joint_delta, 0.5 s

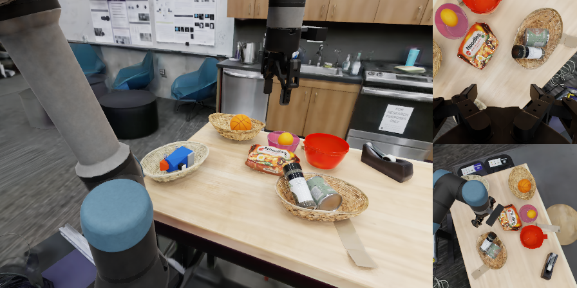R joints -215 -104 103 -90 -90 7, 399 -118 278, 0 -1 -100, -67 -74 0, 85. Camera -182 -321 467, 74 48 -48, 55 -84 2

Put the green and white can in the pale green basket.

R367632586287493364500
